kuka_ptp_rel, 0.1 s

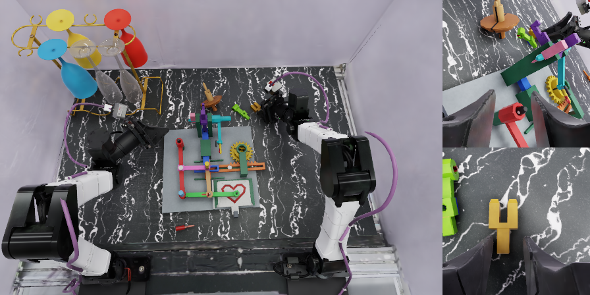R joints 4 130 79 16 -29 -18, 553 -189 22, 67 54 -51, 63 -78 0, 34. L joints -1 104 40 55 41 -35, 425 175 129, 74 -66 -13, -44 -61 66, 40. Camera 73 -3 839, 37 -2 -93, -2 -100 1

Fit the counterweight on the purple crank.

R: PTP_REL {A1 -0.04, A2 0.01, A3 0.07, A4 -0.04, A5 0.00, A6 0.00}
R: GRIP(34.8)
L: GRIP(40.4)
